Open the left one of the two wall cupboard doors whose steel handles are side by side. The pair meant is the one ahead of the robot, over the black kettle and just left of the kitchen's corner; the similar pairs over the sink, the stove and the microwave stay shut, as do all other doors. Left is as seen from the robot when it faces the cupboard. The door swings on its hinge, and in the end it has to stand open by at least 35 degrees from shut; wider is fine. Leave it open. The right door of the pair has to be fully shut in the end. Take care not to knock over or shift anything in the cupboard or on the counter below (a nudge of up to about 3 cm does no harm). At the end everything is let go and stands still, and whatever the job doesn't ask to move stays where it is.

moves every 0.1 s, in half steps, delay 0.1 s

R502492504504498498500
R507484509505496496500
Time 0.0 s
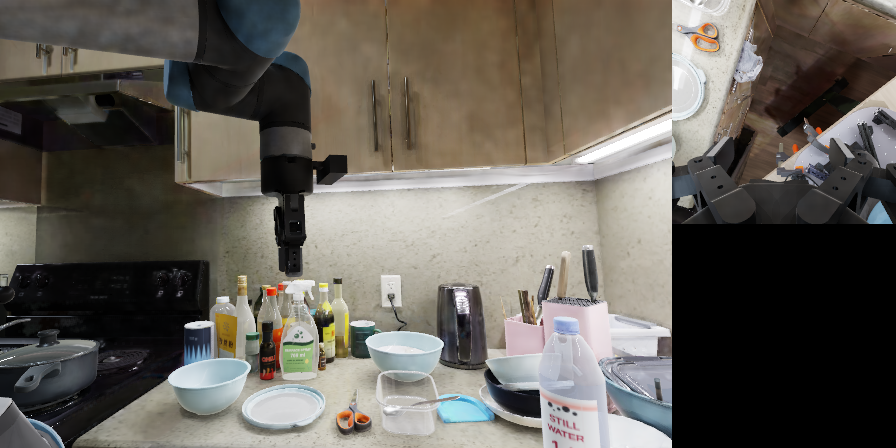C496 R485510363501600502526501404085

R521448527515488486500
R534418541524482479500
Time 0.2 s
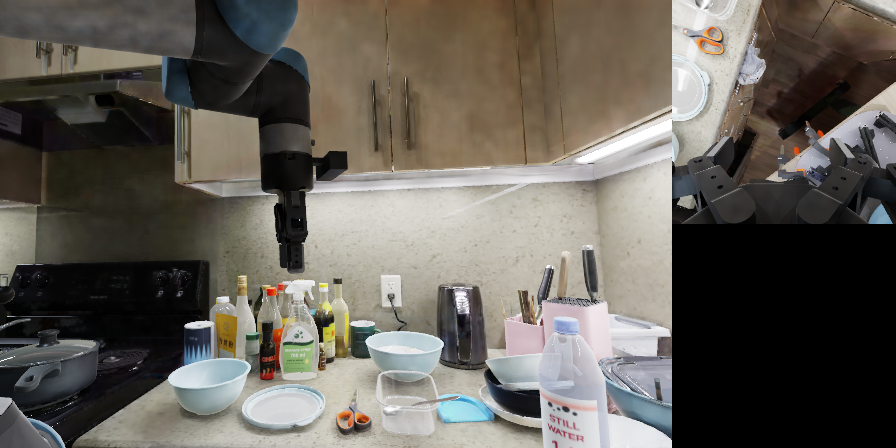C496 R486508364503600504528503404085

R543388556535474469500
R547380561537472469500
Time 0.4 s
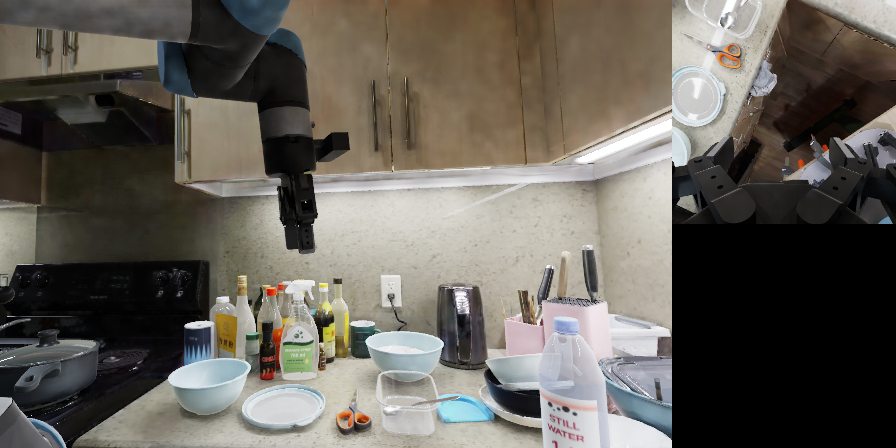C496 R489500368510599513535509407085

R549376566539470465500
R549376566539470465500
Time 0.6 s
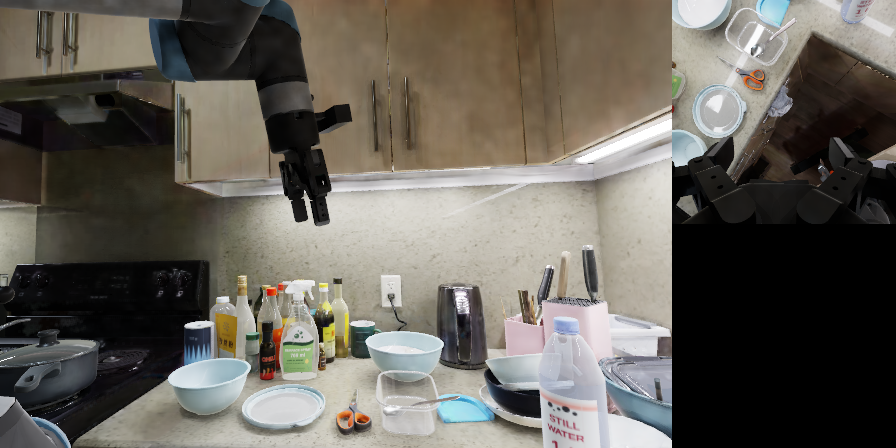C496 R494488374519595526544516412085

R547378570540470464500
R548376571540470464500
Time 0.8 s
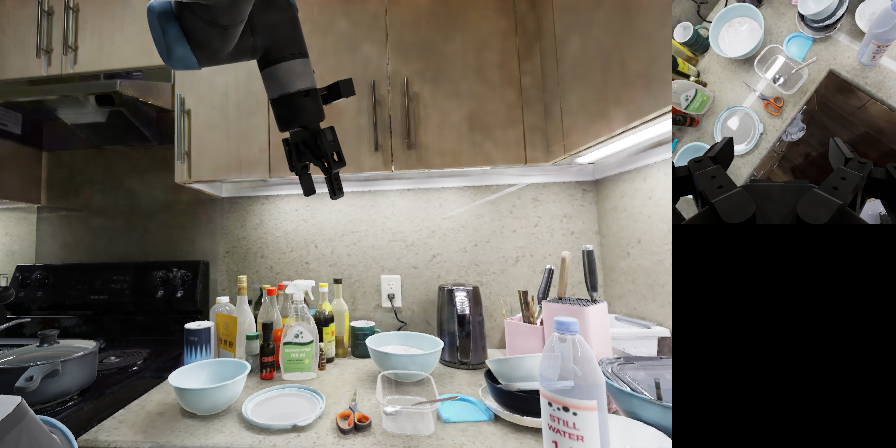C496 R498477380526588540554521419085

R546380574542470465500
R548384575541468466500
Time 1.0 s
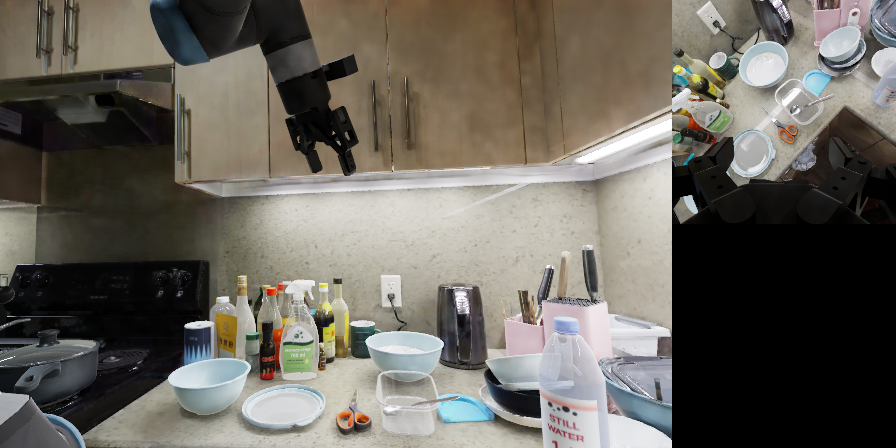C496 R502466387531578554564524427085

R545388576539468465500
R545390576540470464500
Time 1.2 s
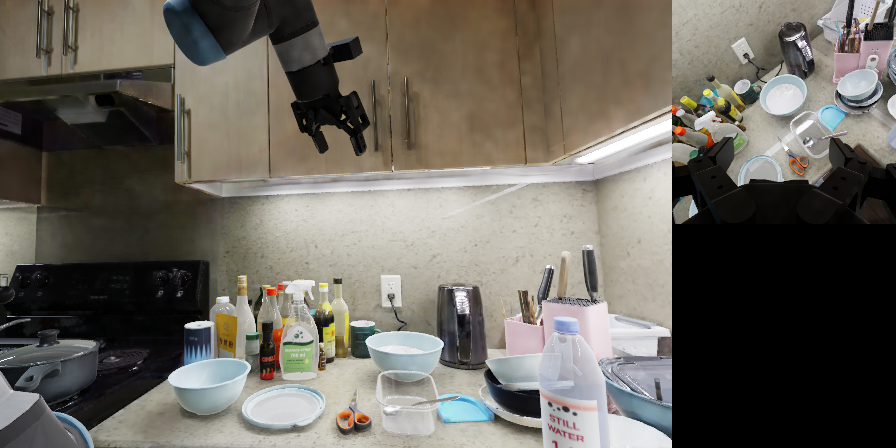C496 R507455394533567567574525438085

R543394577540470464500
R543396580542470465500
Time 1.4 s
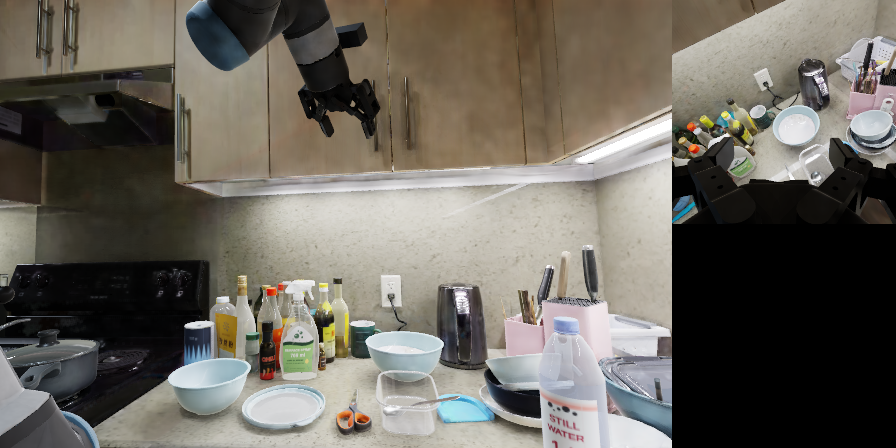C496 R511445401533554577582523448085

R542400581539468465500
R542402581541470466500
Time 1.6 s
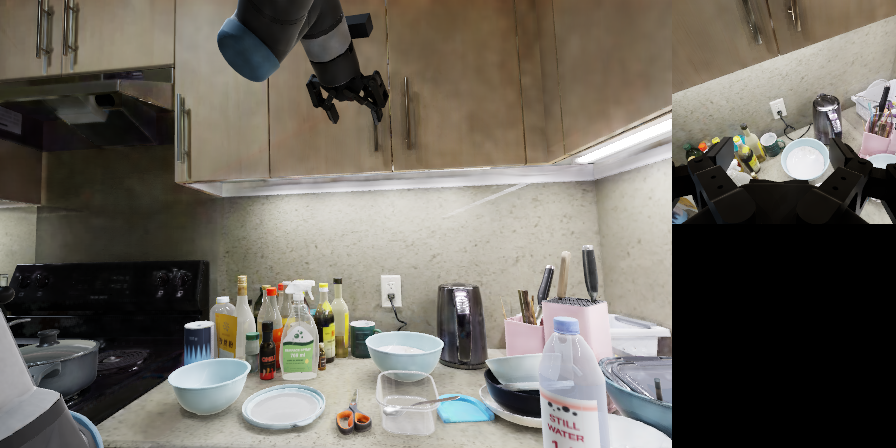C496 R515435408531539587589519460085

R539408579539470465500
R535414577538472467500
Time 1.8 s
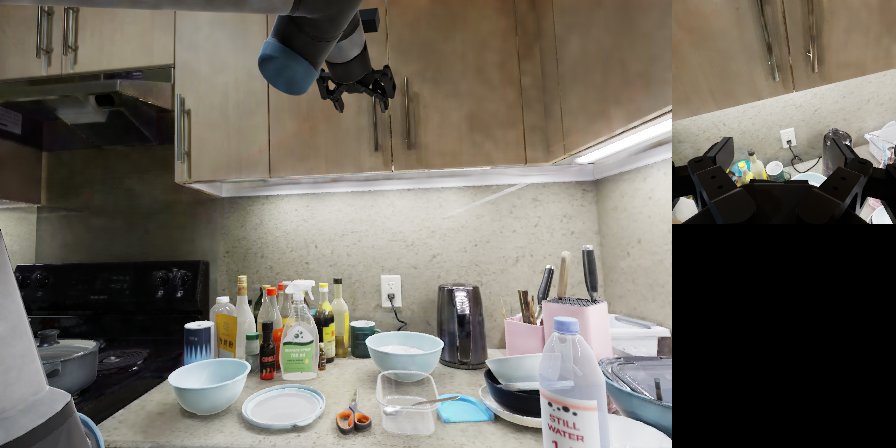C496 R518426415525524594595514471085

R528434563530476474500
R523448551524480479500
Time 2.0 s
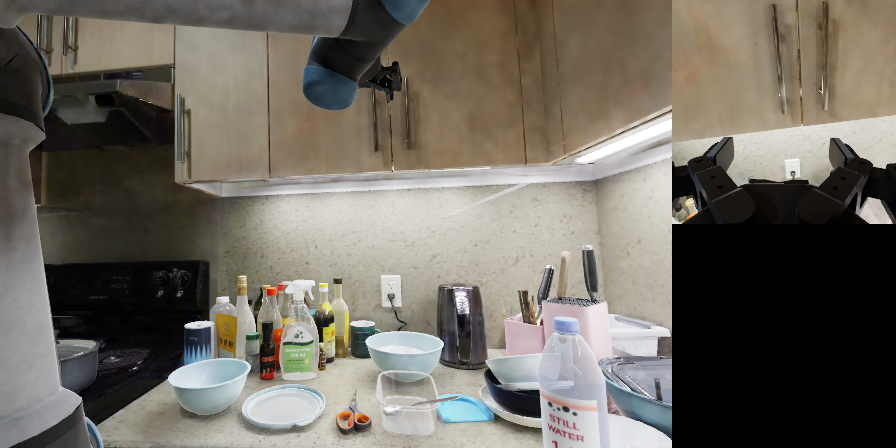C496 R521418422519510598598506480085

R512472531513488489500
R508486519509494493500
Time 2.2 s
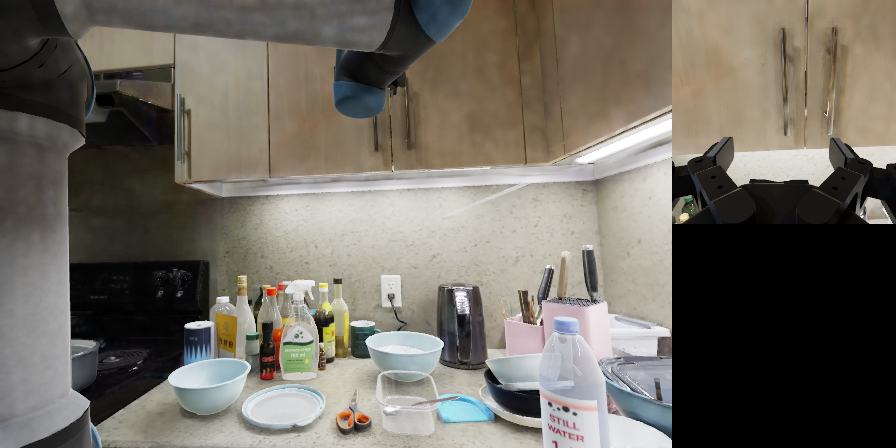C496 R523414426514503599599501486085

R500498507
hold
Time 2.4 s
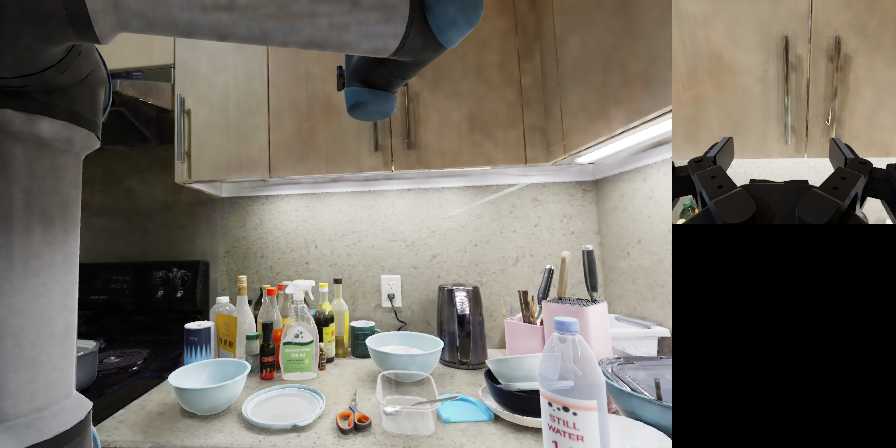C496 R524412427512500599599500488085

hold
hold
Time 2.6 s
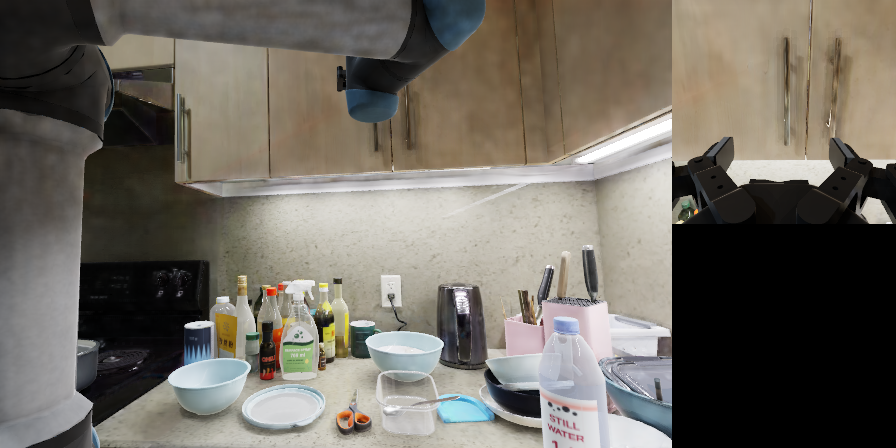C496 R524412428512500599599500488085

hold
R503500511499500502460
R507496523500498500460
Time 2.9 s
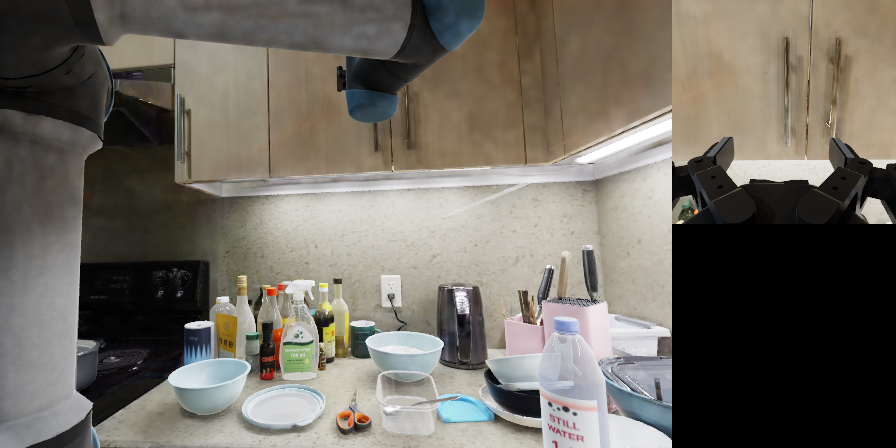C496 R524412428512500599599500488085

R513488559500498500460
R519482586500498500466
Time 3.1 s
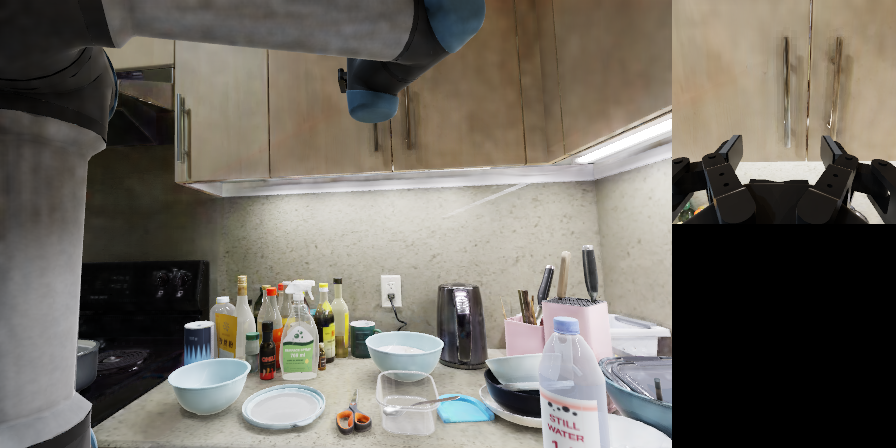C496 R525412431512500599599500488062

R521482608500500500481
R522484611500498500491
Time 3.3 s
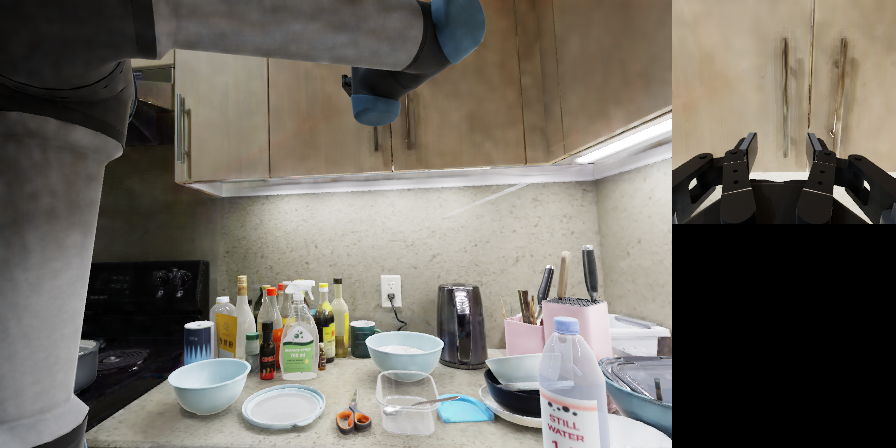C496 R526410439511500599599500489041

R520488610
R519490609
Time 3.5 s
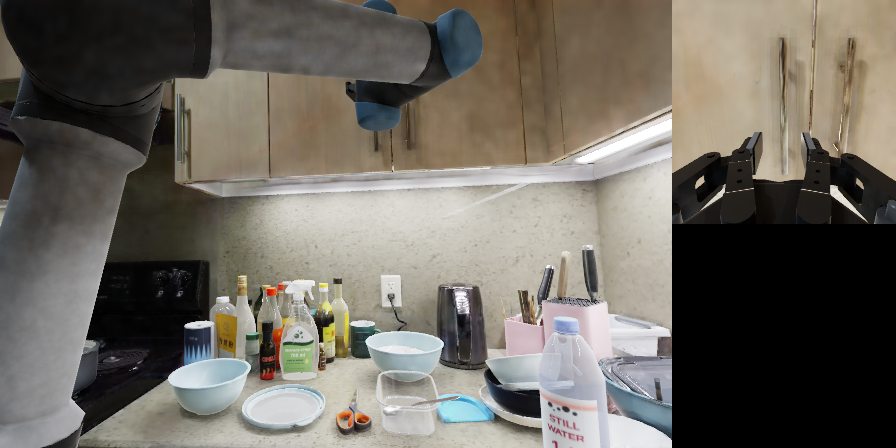C496 R528408449511500599599500489036

R515494595
R511496586
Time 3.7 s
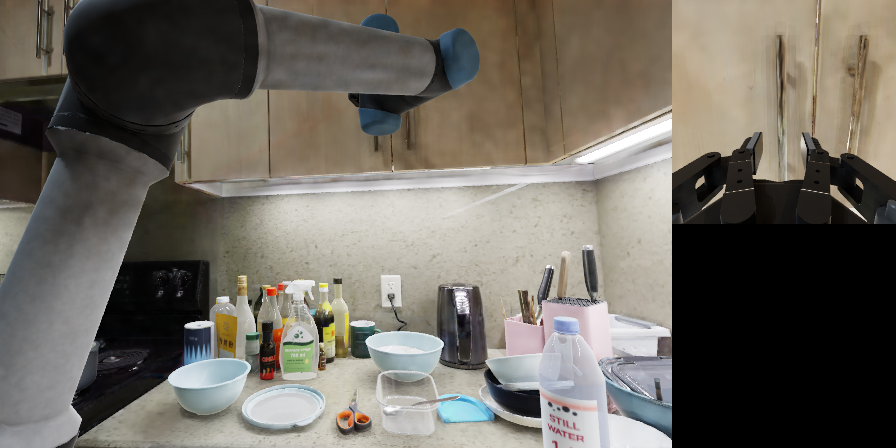C496 R530407459510500599599500490036

R509500563
R506502548
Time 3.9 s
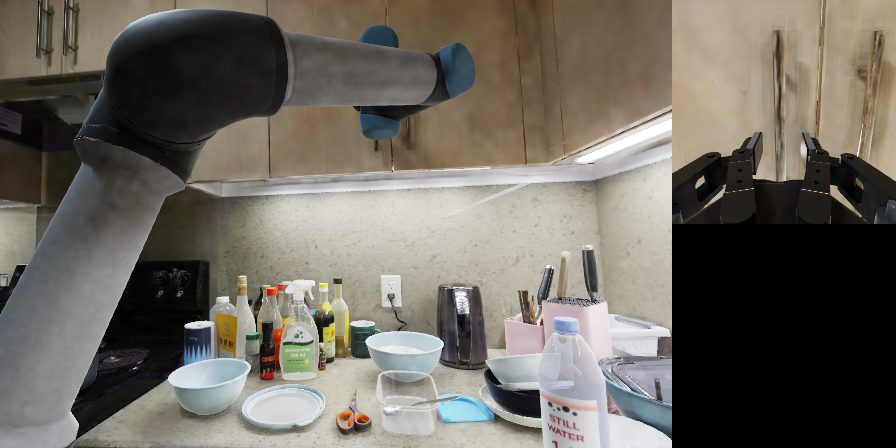C496 R531407466510500599599500490036

R503502525
R502502515
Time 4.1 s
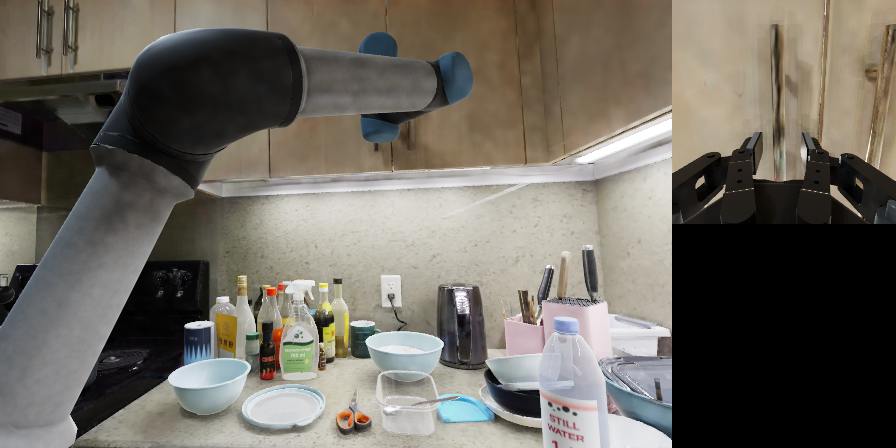C496 R531407470510500599599500490036

R501502505
R502502504
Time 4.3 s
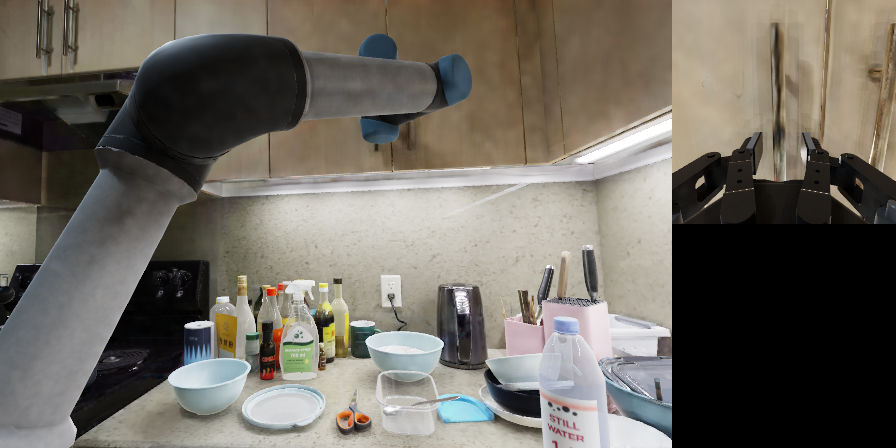C496 R531407471510500599599500490036

hold
hold
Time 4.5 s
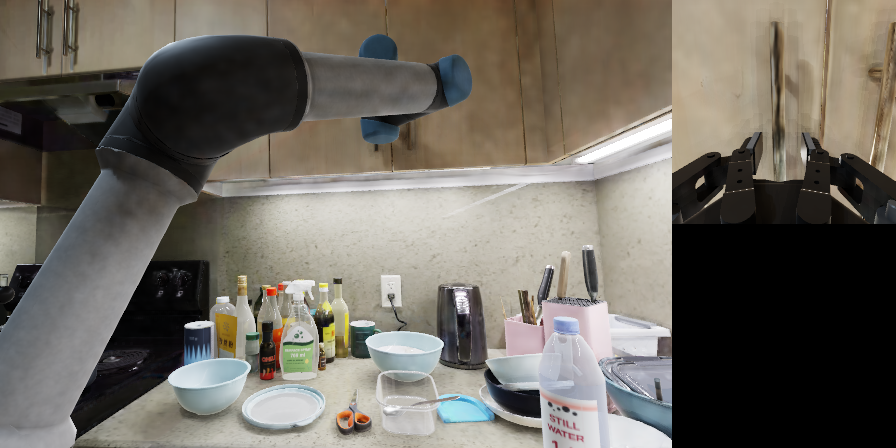C496 R531407471510500599599500490036

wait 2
R500502500500498500477
R500502500500498500477
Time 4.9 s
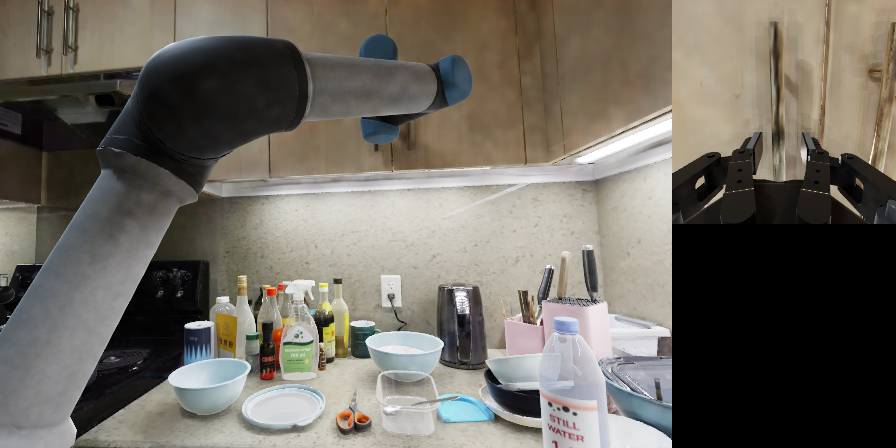C496 R531407471510500599599500490036

R500502500500498500478
R501500498500500500492
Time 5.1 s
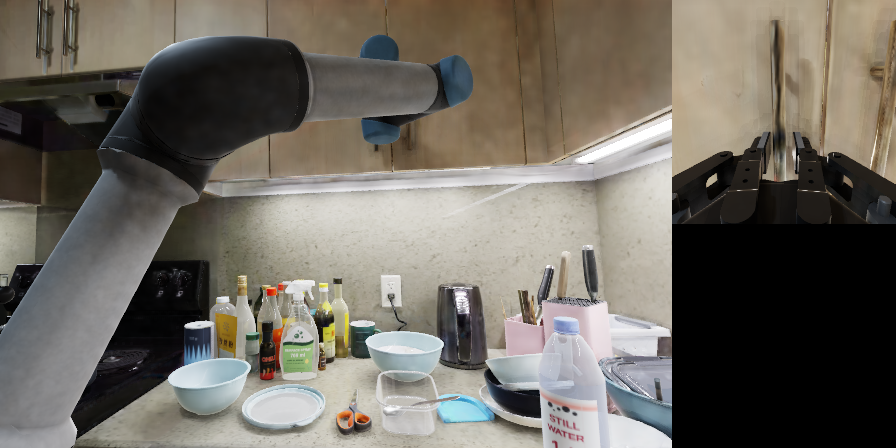C496 R531407471509500600600500491017

hold
hold
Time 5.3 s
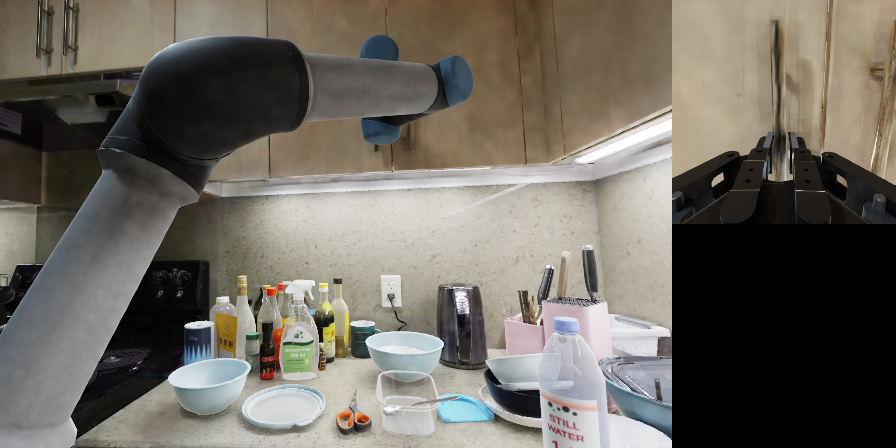C496 R531407471509500600600500491013

R501500498500502500487
R500500496500502500487
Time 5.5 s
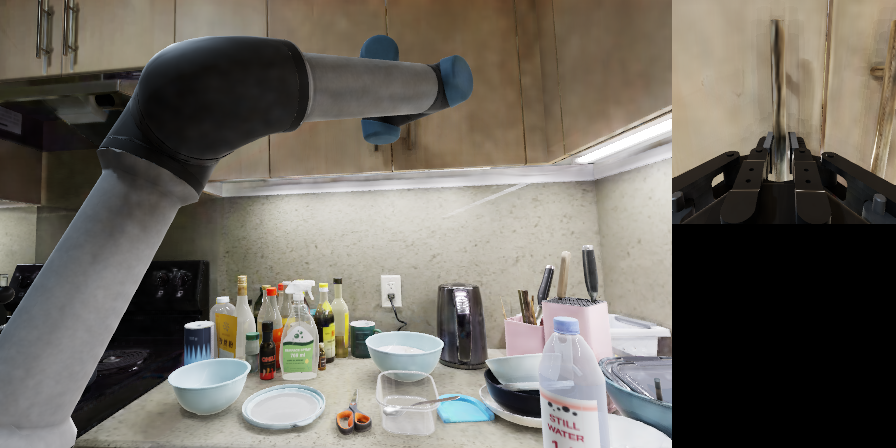C496 R531407471509500600600500491013

R498500485500506500487
R495500474500510500488
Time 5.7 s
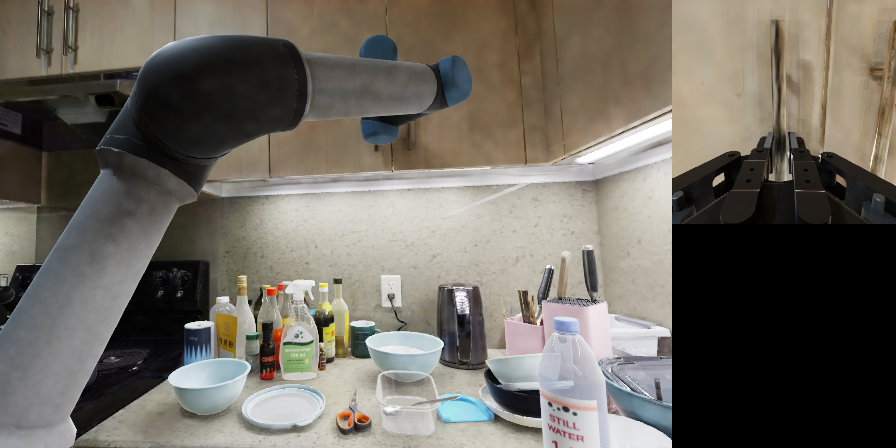C496 R531407471510500599599500490012

R491500453499518502488
R487500441499522502488
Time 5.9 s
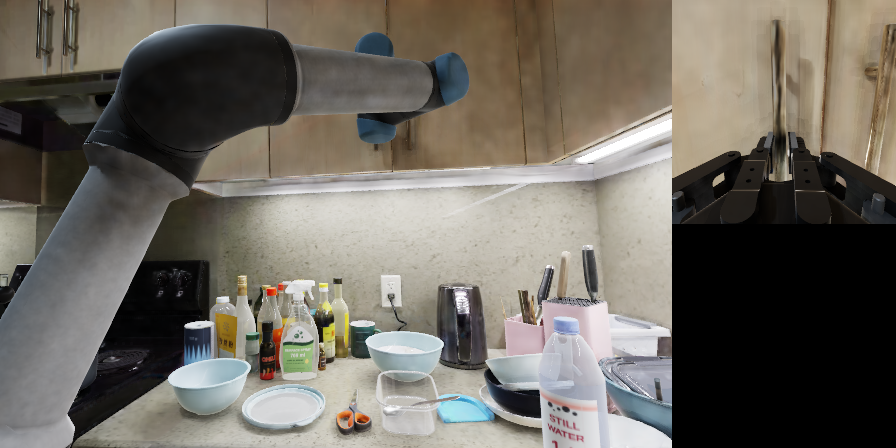C496 R530407468514500599599500486012

R479500427499526502490
R474500422500530500490
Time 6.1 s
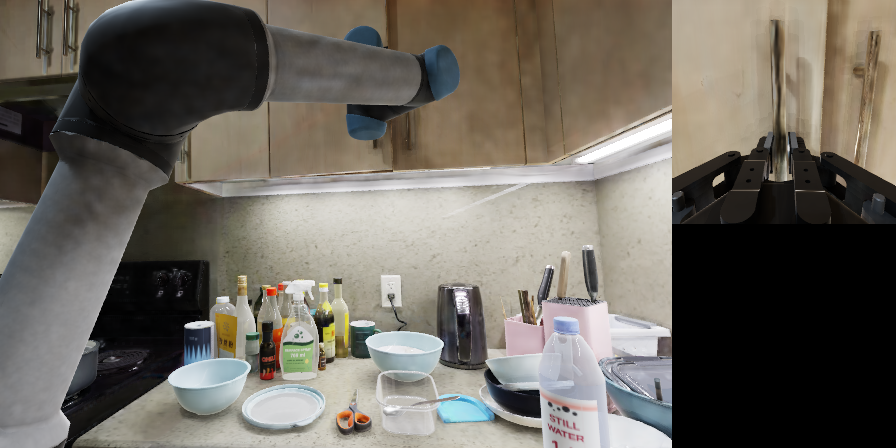C496 R529407462521500598598500479012

R468500420500532500490
R466500421500532500490
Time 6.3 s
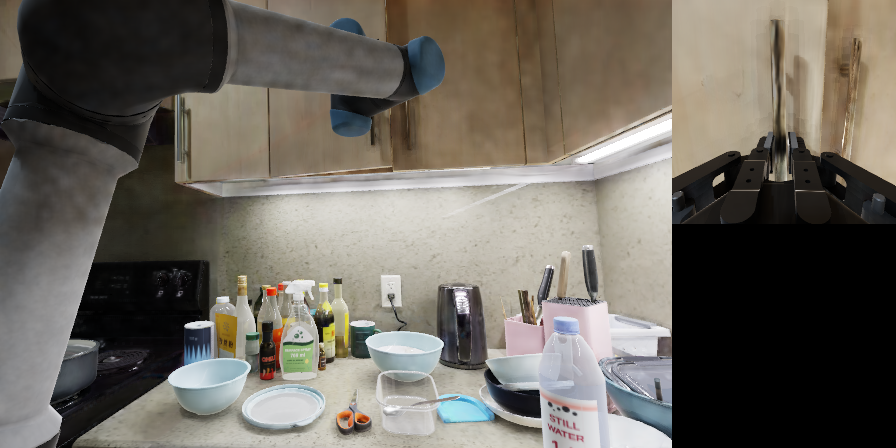C496 R527407455530500595595500470012

R460500423500530500490
R456498422500530500490
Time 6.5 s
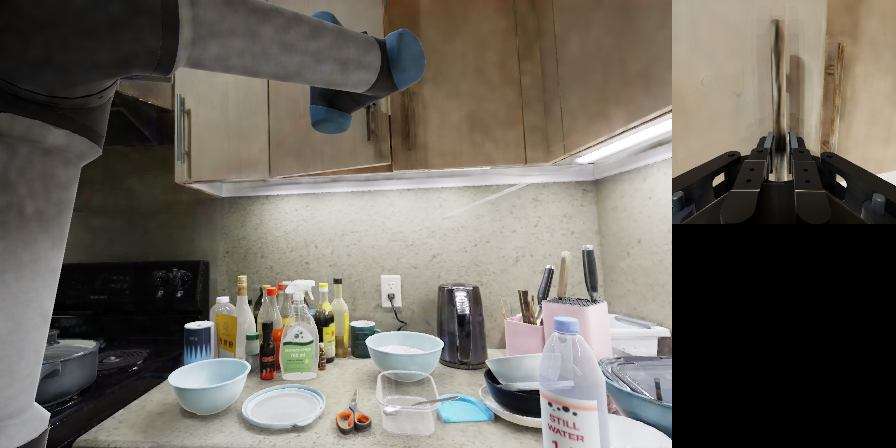C496 R523407448539501592592500461012

R451498426500532500490
R450498428500532500490
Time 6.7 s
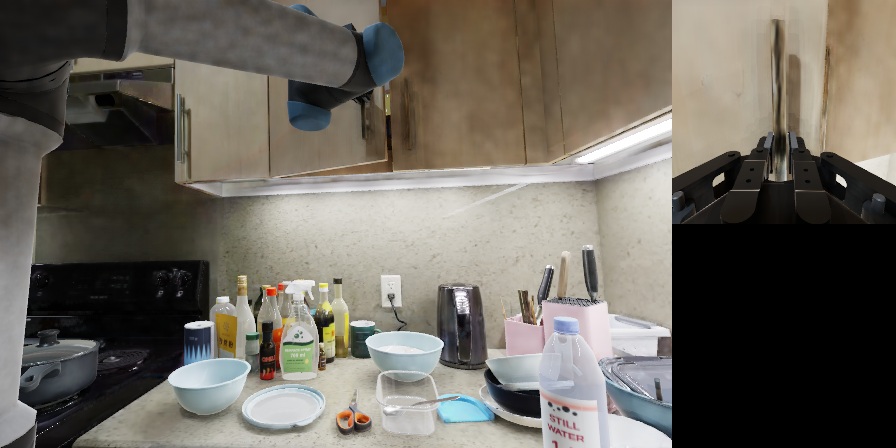C496 R519407442548501588588500452012

R446498430500532500490
R442498433500530500490
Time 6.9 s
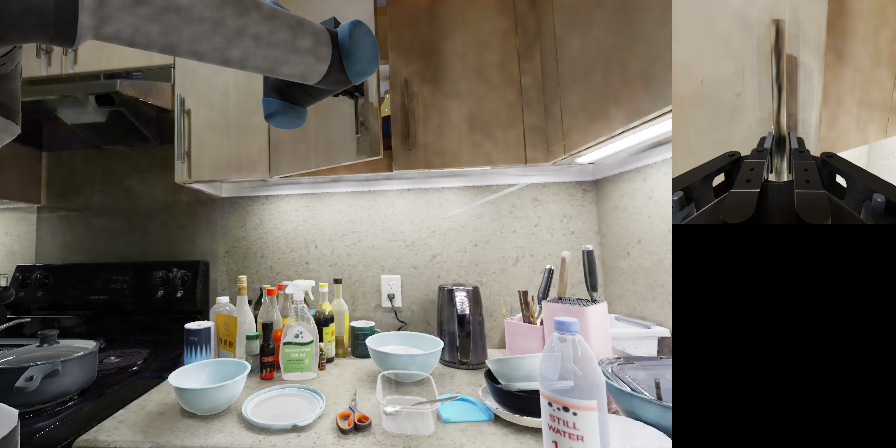C496 R515408435557501582582500443012

R438496435501532498490
R435496438501530498490
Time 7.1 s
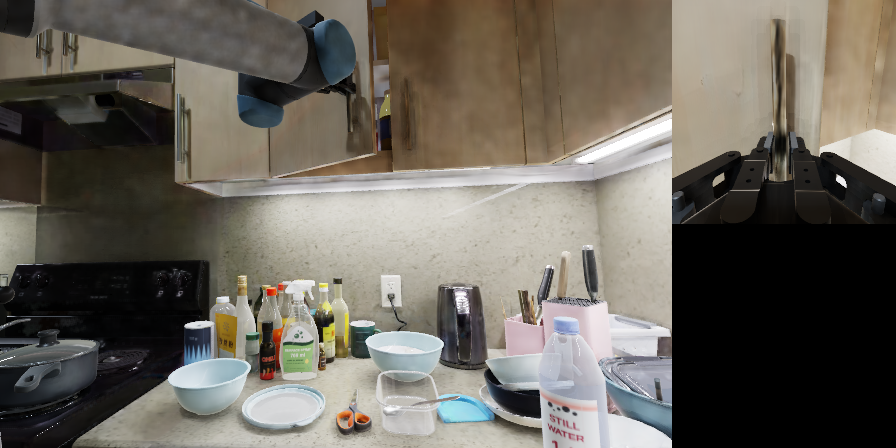C496 R510408430564501577577500436012

R434496442501530498490
R432496446502528501490
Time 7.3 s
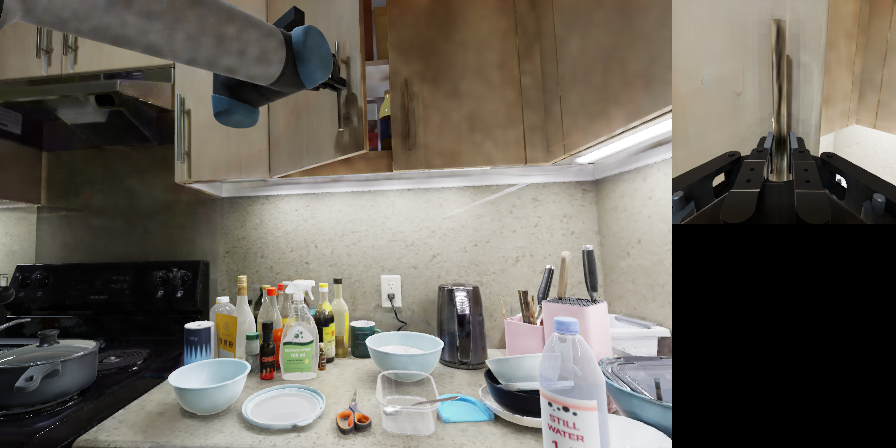C496 R504408425572501570570499428012

R441496458502524501490
R452494467502518501490
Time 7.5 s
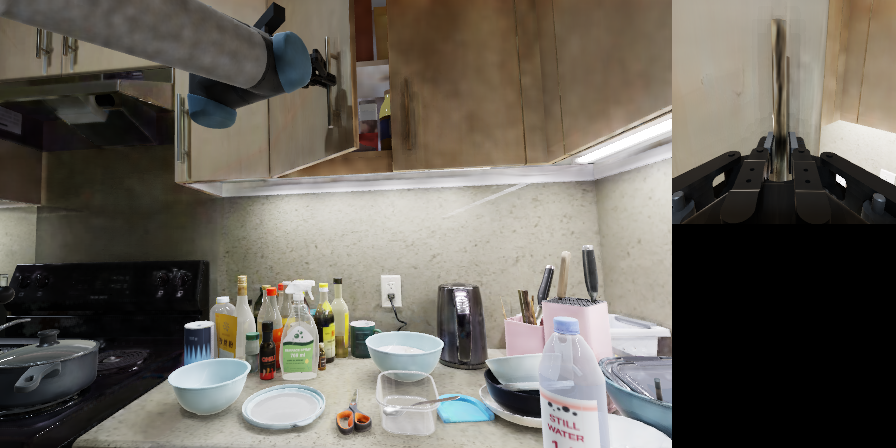C496 R499408420578501563563500422012

R470494480501510498490
R482494487
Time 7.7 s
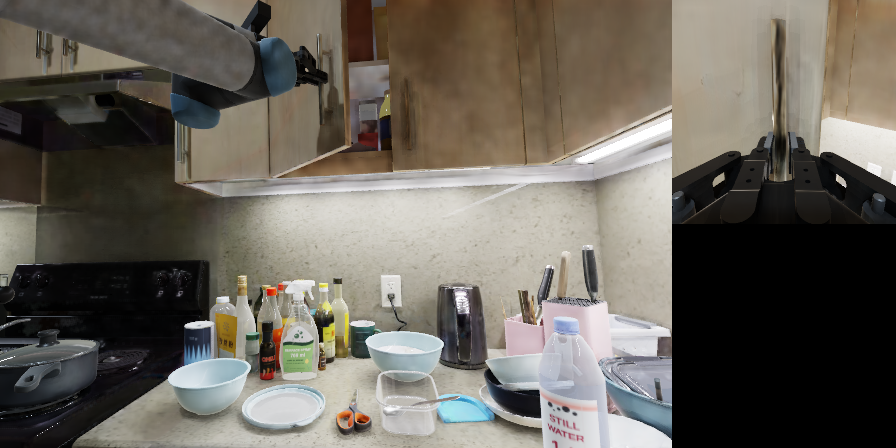C496 R496408418580501560560500420012

R491494495
R495494497
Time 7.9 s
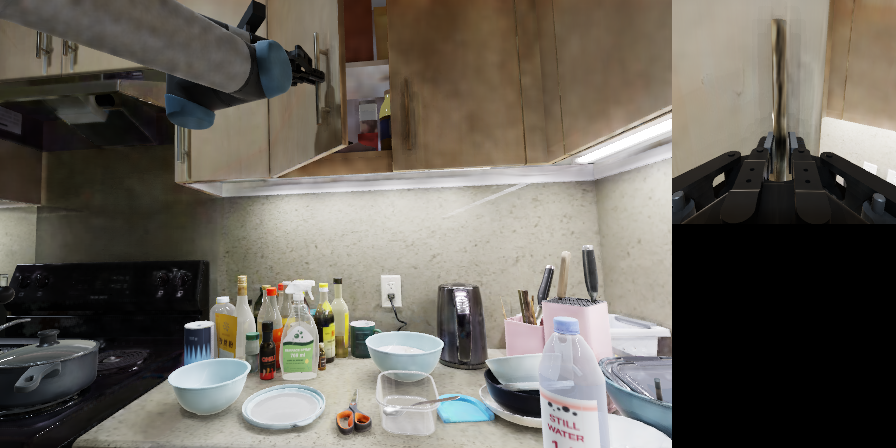C496 R494408417581501558558499419012

R495494497
R497494498
R497494498
R497494498
R497494498
R498494496
R498494496
R497494498
R497494498
R498494496
R498494496
R495494497502500501540
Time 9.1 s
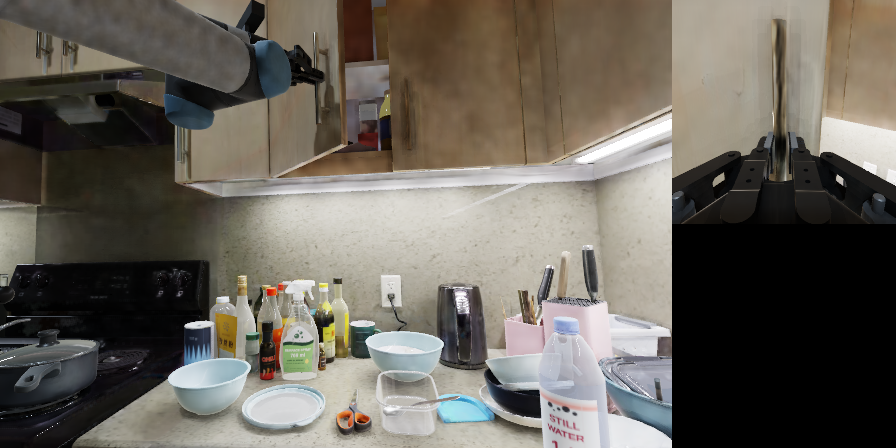C496 R494408417582501558558499418012

R494494494502500501540
R484494488500500500540
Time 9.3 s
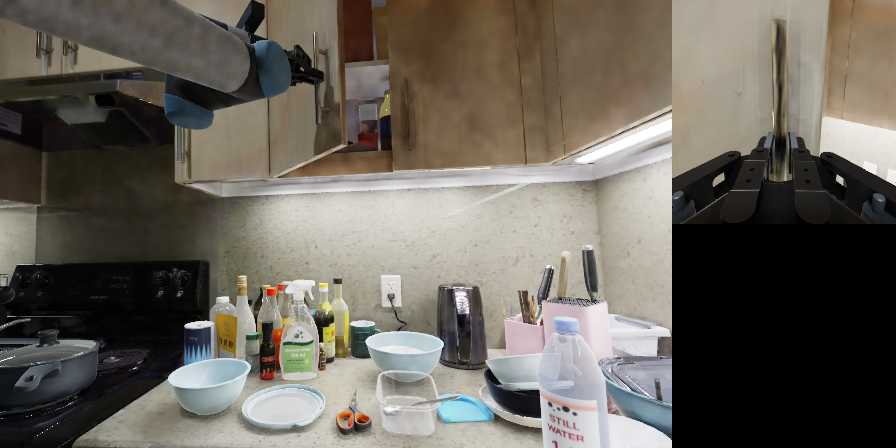C496 R493408417582501558558500418016

R476500481500500500540
R457504470498500499540
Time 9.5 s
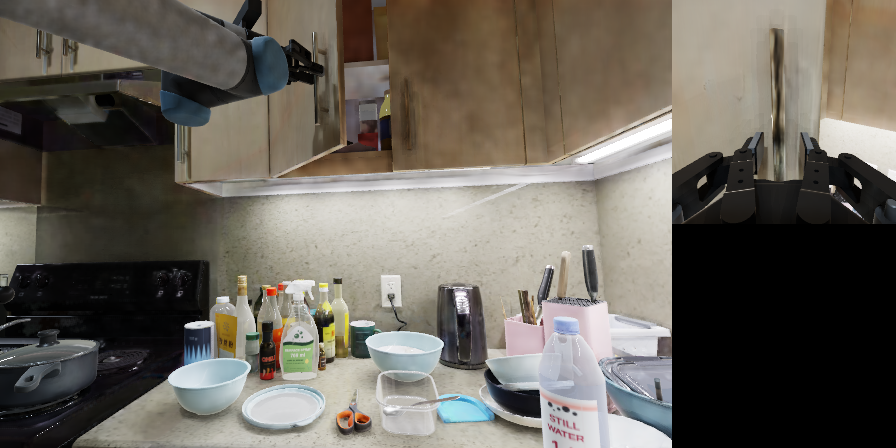C496 R492406415581500558558500419039

R447508464500502500540
R439508459497502501527
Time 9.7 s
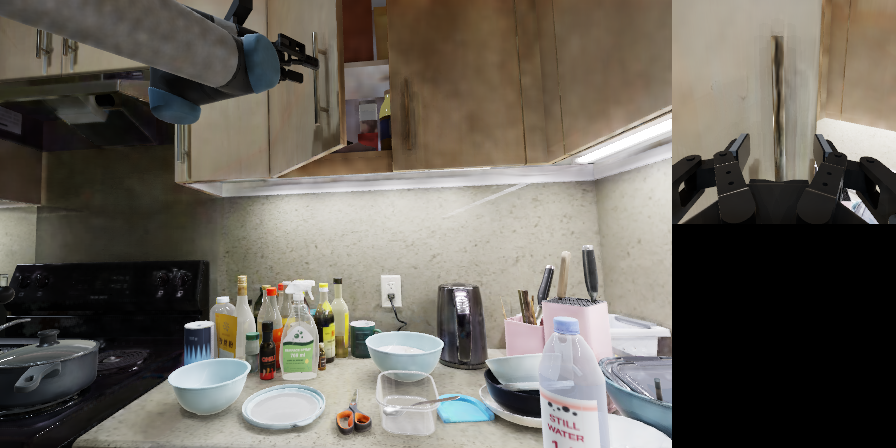C496 R488406412581499558558500419064

R439510459497502501515
R457510470
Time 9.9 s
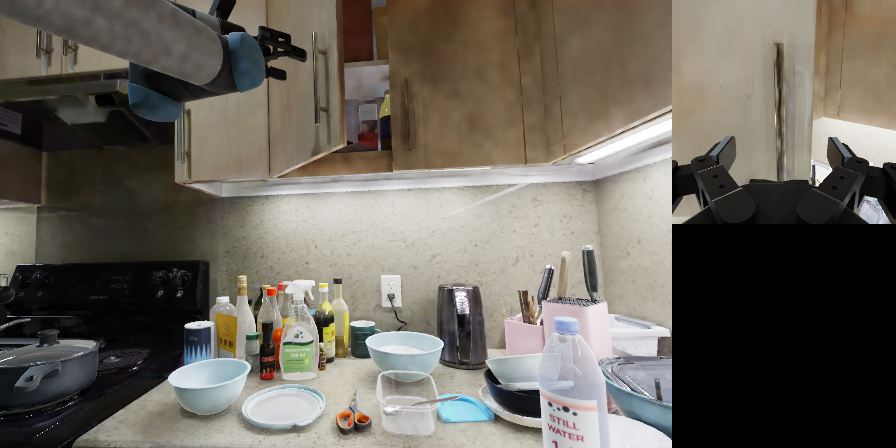C496 R482406408582499558558501418083

R474512485
R494512499
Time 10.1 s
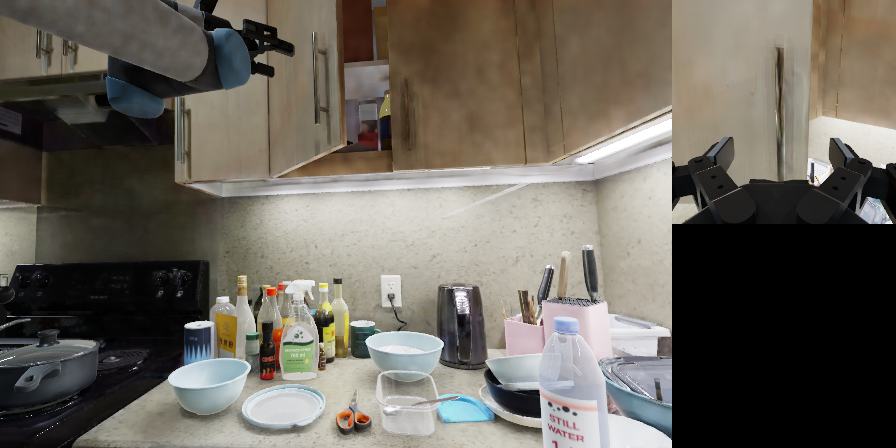C496 R478406405582499558558500418085

R498512503
R502510504
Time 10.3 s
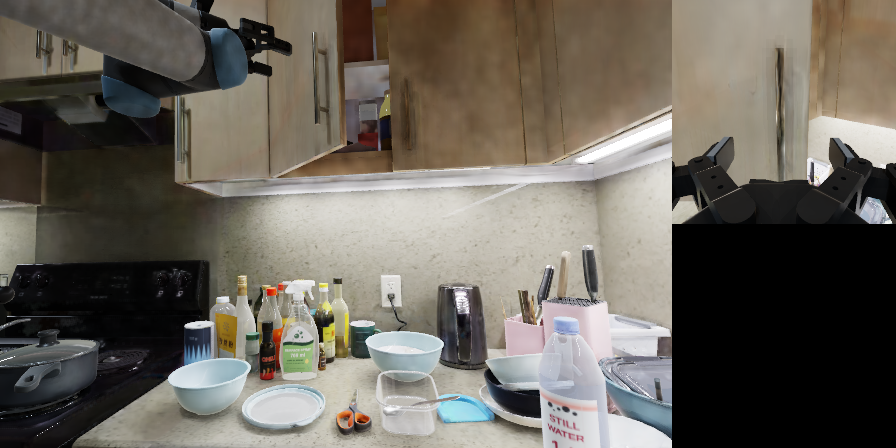C496 R477406404582499558558500418085

R502510504
R502510504
R503512507
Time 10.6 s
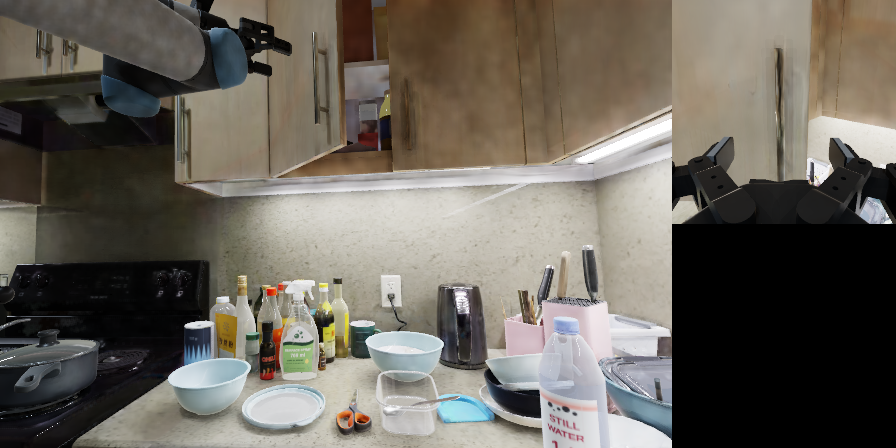C496 R477406404582499558558500418085

R502508504
R502506504
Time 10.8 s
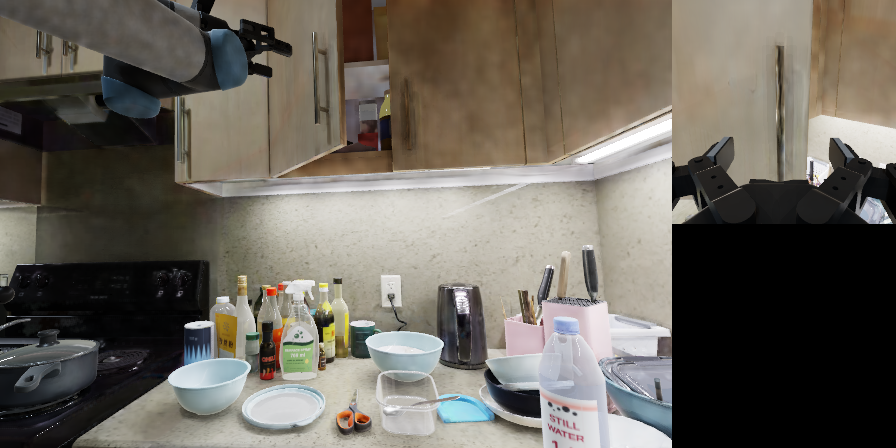C496 R477406405582500557557500418085

R501504503
hold
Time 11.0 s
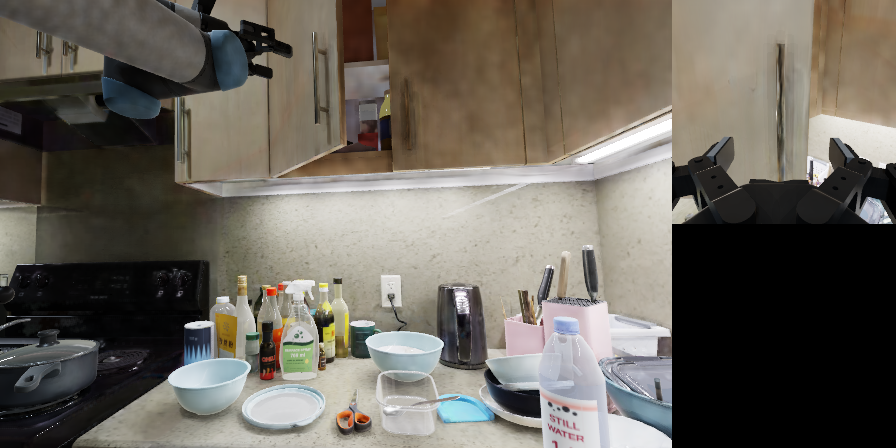C496 R477407405582500557557500418085

hold
hold
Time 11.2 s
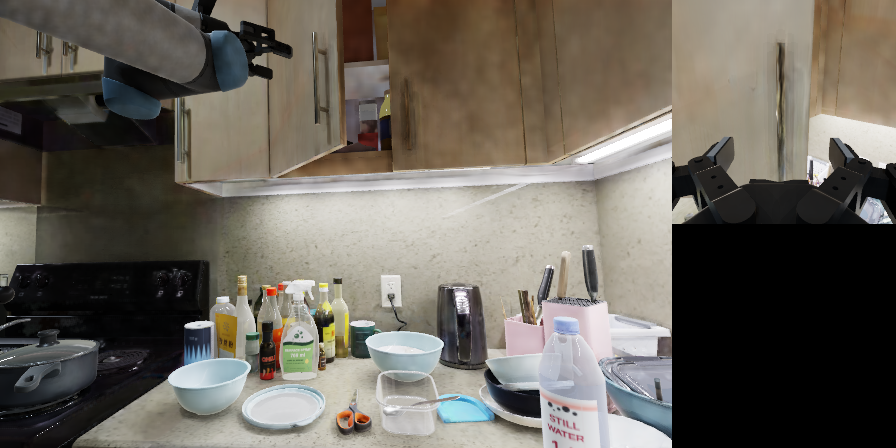C496 R477407405582500557557500418085

hold
hold
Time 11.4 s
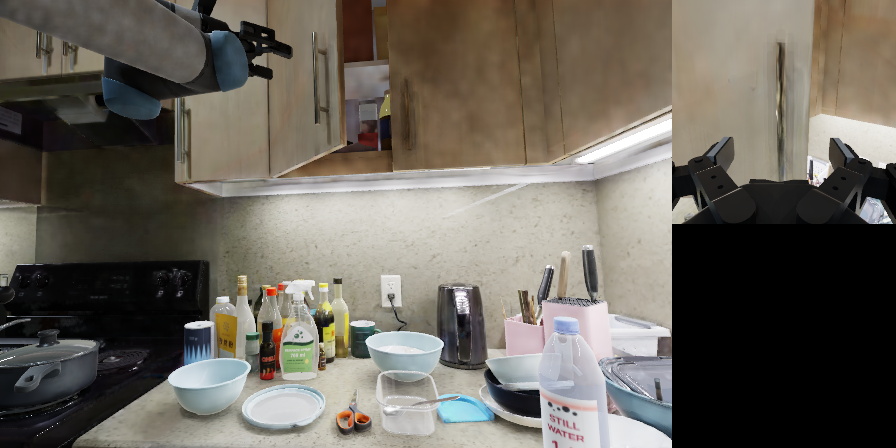C496 R477407405582500557557500418085

hold
hold
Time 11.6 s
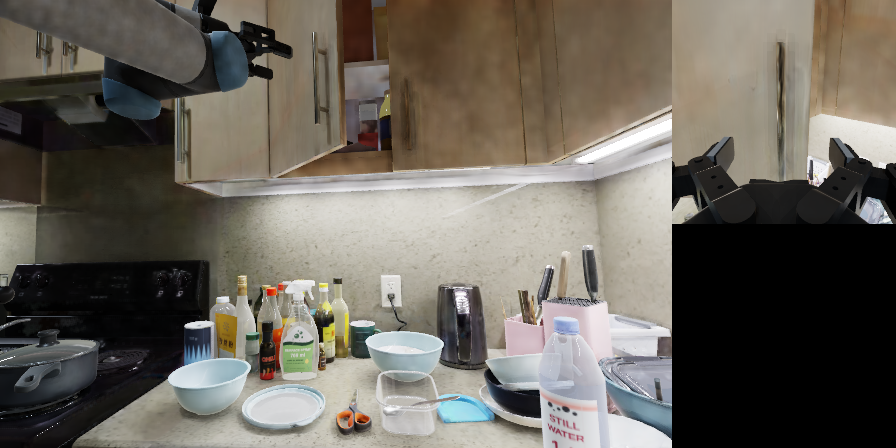C496 R477407405582500557557499418085

hold
hold
